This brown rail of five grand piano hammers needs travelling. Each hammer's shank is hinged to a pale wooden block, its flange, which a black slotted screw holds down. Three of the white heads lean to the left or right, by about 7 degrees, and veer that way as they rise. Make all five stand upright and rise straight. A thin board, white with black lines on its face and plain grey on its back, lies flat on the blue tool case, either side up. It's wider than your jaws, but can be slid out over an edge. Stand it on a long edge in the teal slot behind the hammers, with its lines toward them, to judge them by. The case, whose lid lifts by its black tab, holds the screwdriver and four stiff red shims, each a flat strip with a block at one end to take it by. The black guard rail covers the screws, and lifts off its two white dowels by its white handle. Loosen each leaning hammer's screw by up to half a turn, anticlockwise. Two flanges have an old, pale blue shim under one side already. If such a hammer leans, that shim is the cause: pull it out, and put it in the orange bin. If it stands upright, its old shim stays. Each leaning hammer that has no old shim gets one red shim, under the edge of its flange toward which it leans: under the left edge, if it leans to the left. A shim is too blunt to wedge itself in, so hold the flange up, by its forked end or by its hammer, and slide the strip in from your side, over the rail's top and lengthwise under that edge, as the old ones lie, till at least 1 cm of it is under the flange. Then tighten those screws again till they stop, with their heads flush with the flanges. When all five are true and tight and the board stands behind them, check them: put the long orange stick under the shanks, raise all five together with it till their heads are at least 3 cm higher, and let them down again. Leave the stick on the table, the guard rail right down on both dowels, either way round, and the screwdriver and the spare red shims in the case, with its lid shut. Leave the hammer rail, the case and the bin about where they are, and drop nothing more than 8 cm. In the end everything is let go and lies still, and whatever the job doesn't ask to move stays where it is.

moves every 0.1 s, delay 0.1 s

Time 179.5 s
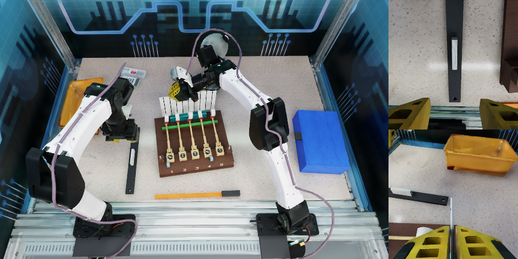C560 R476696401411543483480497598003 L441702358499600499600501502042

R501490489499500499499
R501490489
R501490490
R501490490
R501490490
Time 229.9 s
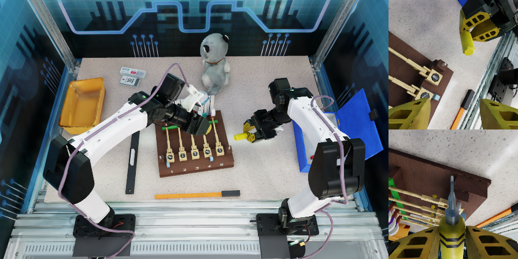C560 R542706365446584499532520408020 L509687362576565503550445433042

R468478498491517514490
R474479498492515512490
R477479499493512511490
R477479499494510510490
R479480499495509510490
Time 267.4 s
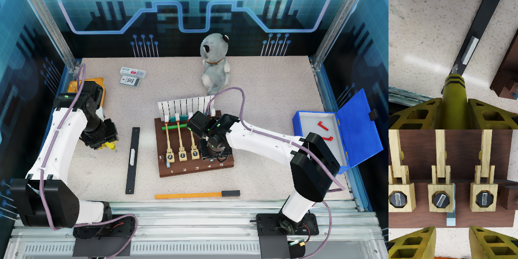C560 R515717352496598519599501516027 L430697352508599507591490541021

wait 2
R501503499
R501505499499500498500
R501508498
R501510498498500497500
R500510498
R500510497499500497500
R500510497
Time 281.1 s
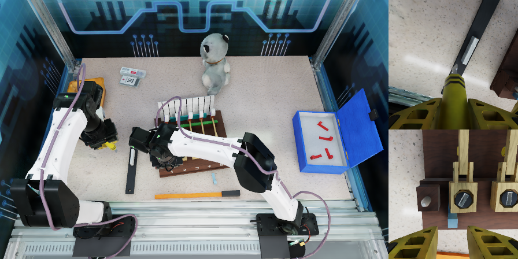C560 R476719345496598520599501516023 L430697352508599507591490541021

hold
hold
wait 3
R499502501
R499505500
R500507500500500499500
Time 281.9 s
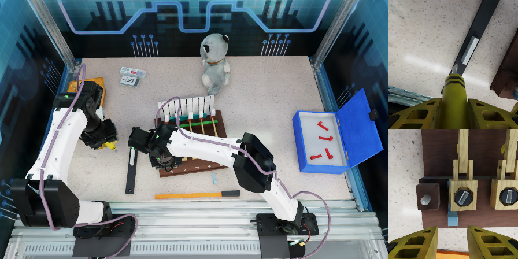C560 R476719345497598520599500516023 L430697352508599507591490541021

R500509500500500498500
R500510500
R499511500499500498500
R499509500
R499508500499500499500
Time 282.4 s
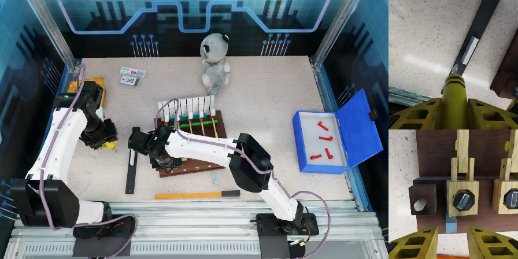C560 R476722345500598519599497516023 L430697352508599507591490541021

R499508500
R499508500499500499500
R499506500
R498504500
hold
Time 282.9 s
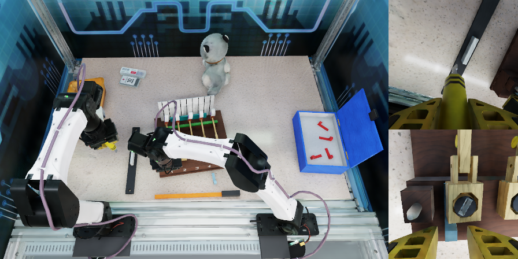C560 R476725345502598518599495516023 L430697352508599507591490541021

hold
hold
hold
hold
R499500500500500500477
R499500500500500500477
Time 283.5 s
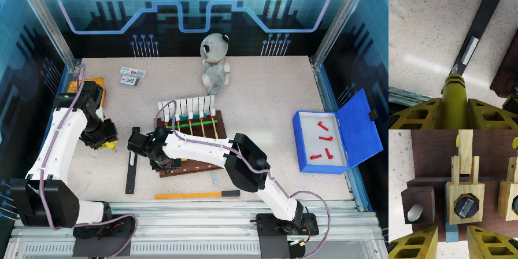C560 R476725345502598518599495516016 L430697352508599507591490541021

R499500500500500500492
R500501499500500500493
R500500499500500500493
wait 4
R501500496
R502500492
R503500488
R504500485
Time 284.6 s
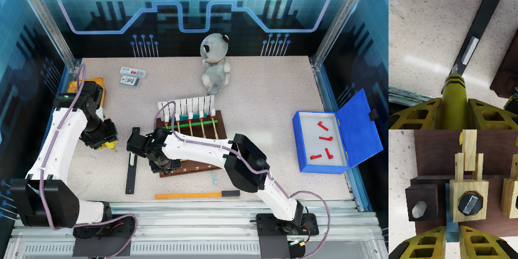C560 R475725344502598519599495516009 L430697352508599507591490541021

R506500482
R506500478
R507499475496499500493
R508499474496499500493
R508489475496499500493
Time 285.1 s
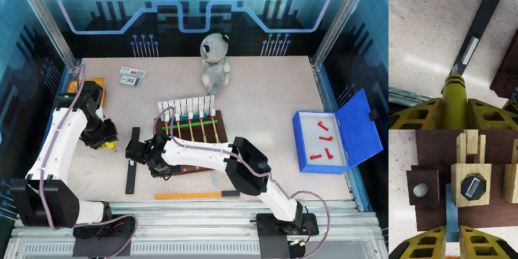C560 R476725341502598522599494515009 L430697352508599507591490541021

R508480477496499500493
R508473480496500500493
R508466484496501501493
R505466491497501503493
R503470495498501504493
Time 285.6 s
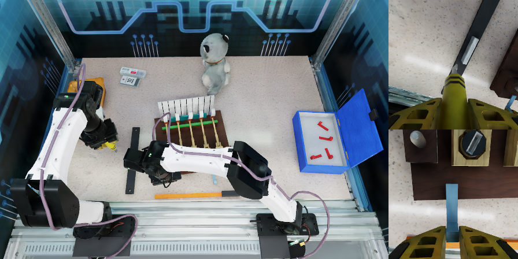C560 R477723334505598519598491517009 L430697352508599507591490541021

R504476496499501504493
R504479497499501504493
R503480497499500504493
R503480497499500504493
R503483497499500503493
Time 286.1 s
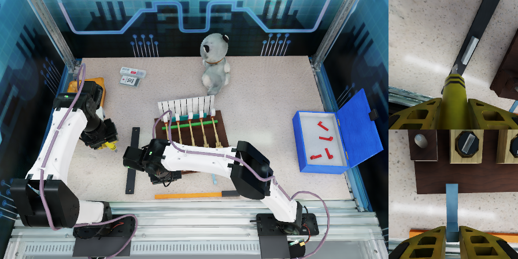C560 R477720333504598519598493516009 L430697352508599507591490541021

R503491498
R502500499
R501504499
R501504500
R501504501
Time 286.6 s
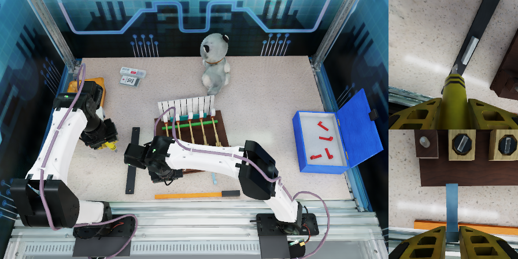C560 R478716333501598518599496516009 L430697352508599507591490541021

R501504501
R501504501
R501504501
R501503501
R501503500
R500503500
R500503500
R500503500
R500503500
R500503500
R500503500
R500503501
R500503500
R507505499
R513508497
R524510495500500499492
R527503495501500503492
R523494496503499507492
R521492500504500510492
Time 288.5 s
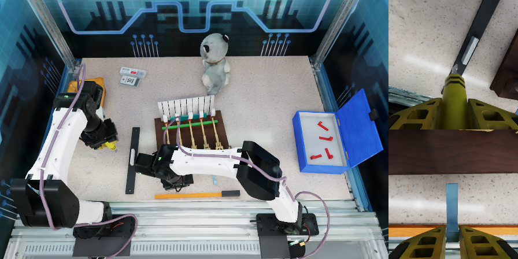C560 R490725329513598515597485517009 L430697352508599507591490541021

R521495504504500511492
R523500506503500510492
R519501509503500510492
R512500509503499511492
R502496508503498510492
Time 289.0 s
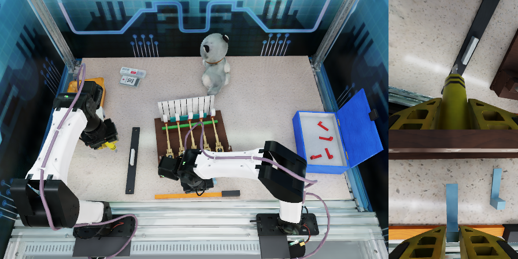C560 R505729328511598515598486514009 L430697352508599507591490541021

R496497507503498510492
R492500507503498509492
R492502506503498508492
R491502506503498508492
R489498506503498508492
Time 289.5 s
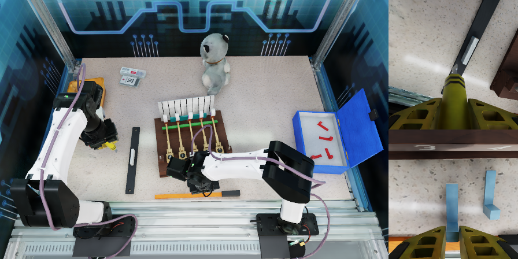C560 R508734329509598516598489514009 L430697352508599507591490541021

R489498506502498507492
R489498506502498506492
R491499505502499506492
R493502504502499505492
R493504504501499504492
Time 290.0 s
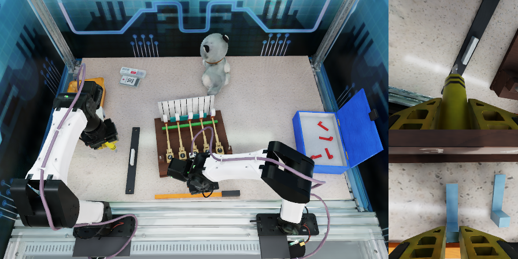C560 R507735329506598517599491515009 L430697352508599507591490541021

R492502505501499504492
R492500505501499504492
R493500504501499503492
R494500503501499503492
R495500503
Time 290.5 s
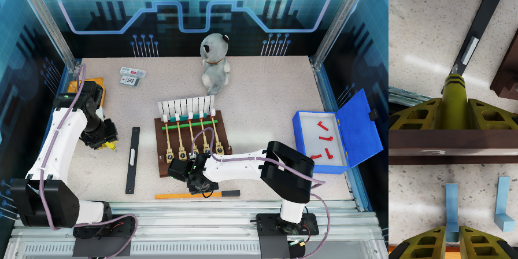C560 R507736329504598517599493515009 L430697352508599507591490541021

R495500503
R496499503
R497499502
R498499501
hold
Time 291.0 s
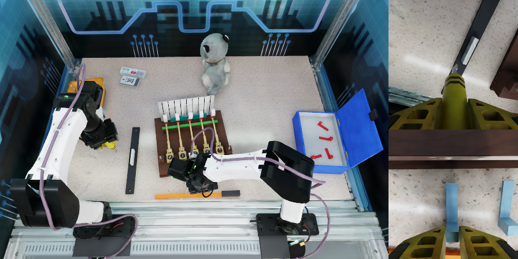C560 R506736330502598518599495515009 L430697352508599507591490541021

hold
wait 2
R500499500500500500516 L508500500
R500499500500500500516 L516500500
R500499500500500500513 L529500501500499501490
L540500501
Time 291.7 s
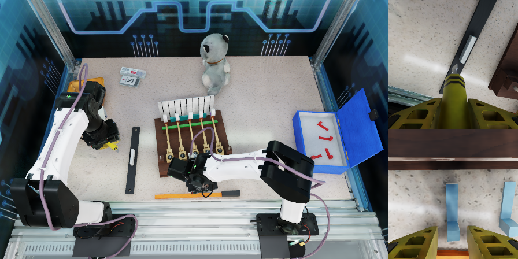C560 R506736330502598518599495516023 L433697352508599507591490540021

L543501503500497502490
R500494500 L542501505499495503490
R500489500 L541502506499493503490
R500483500 L541502506499493503490
R500483500 L529502505500493503490
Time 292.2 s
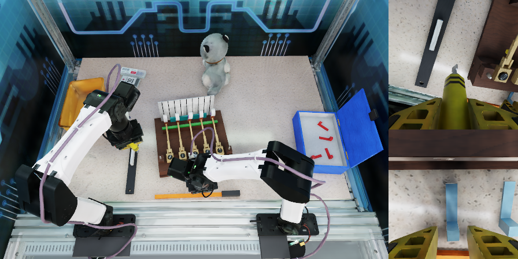C560 R506736330503598518599494516023 L451697351508600506592491538021

R499475502 L529502504500494503490
R499468503501502502500 L532502502499495503490
R500463504501503502500 L541502501499496504490
R501469503501503502500 L530503501499496503490
R512475507501509500500 L528506500498496504490
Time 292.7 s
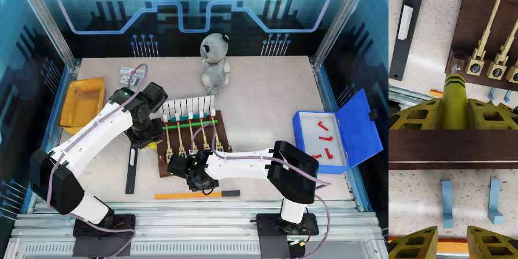C560 R506731331503598518599494515023 L466697352507600505592492539021

R523479510501516499500 L530507500498496504490
R520482510501515500500 L525506501498497504490
R525483512502519500500 L516511498498498504490
R531487513502523499500 L504514499498497505490
R540489515502527498505 L501512500498498504490
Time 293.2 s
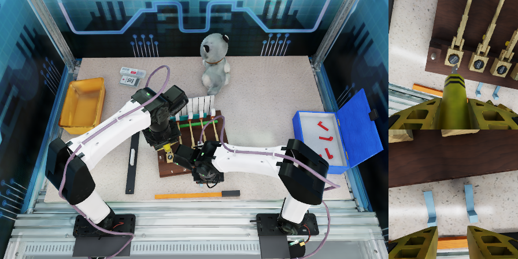C560 R512726335505598517600495501023 L476698351506600504591493541021

R545490516502529497505 L499512501498498504490
R544489516502529497500 L499510500499499504490
R543489516503529496500 L498509500499499504490
R544489517503529496500 L498509499499500504490
R546490517503529495500 L497510499498500504490
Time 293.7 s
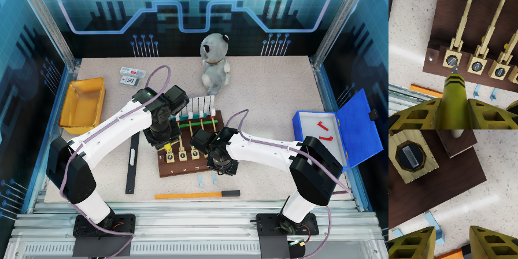C560 R526724343511598514594494467028 L477699352506600504590493543021

R547489517503529495500 L498509499498500504490
R547489517504528495500 L498508498498500503490
R547489516503527495500 L498505498
R547489516503527494500 L498502498
R547489517503527494500
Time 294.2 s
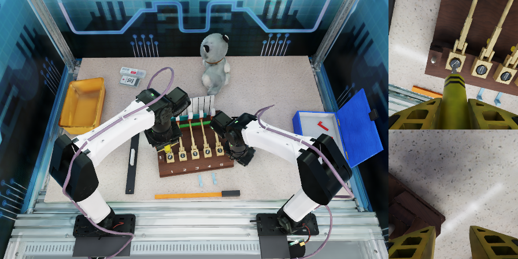C560 R542722352517598510576493436028 L476701352502600503590497543021

R546488518503527494500
R545487519503527495500
R543486522503527495500
R542487523503527495500
R542490522501527494500
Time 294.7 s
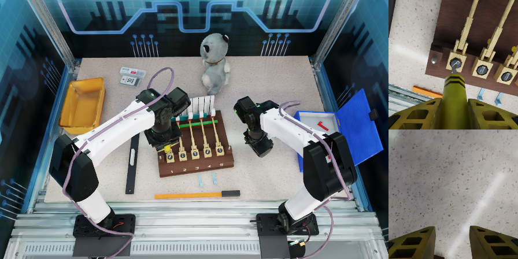C560 R559720361522597506549494413028 L476701352502600503590497543021

R531493513500519494500
R531493513500519494500
R534492514500520495500
R528493513500517495500
R533493513500519495500
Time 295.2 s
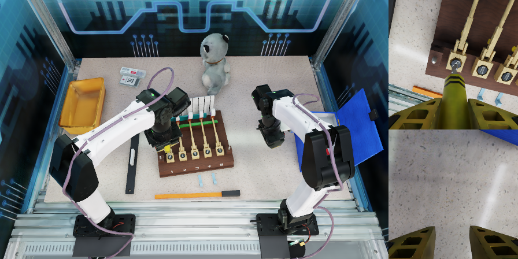C560 R571719368524597501524495403028 L476701352502600502590497543021

R535493513499521495500
R529493511499518495500
R533494512499520495500
R534494511498521495500
R528494510498517495500
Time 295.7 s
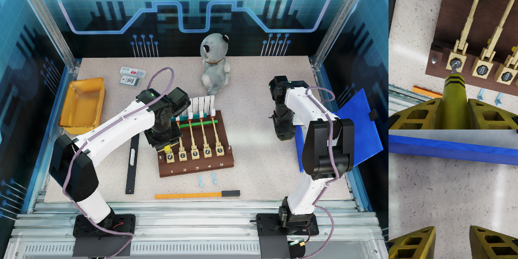C560 R583718375524597496502496400028 L476701352502600502590497543021

R533495510498519495500
R535495509498521495500
R530495509498518496500
R534496508498520496500
R535496508497521496500
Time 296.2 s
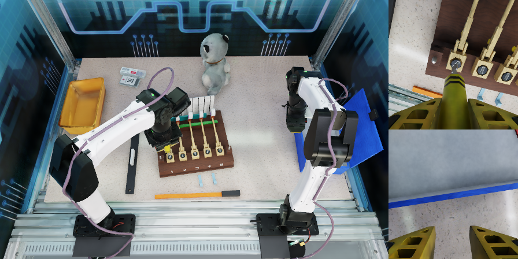C560 R595718382524597492479498402028 L476701352502600502590497543021

R529497506497518496500
R533498506497520496500
R533498504496520496500
R529497505497518496500
R528499502496518496500
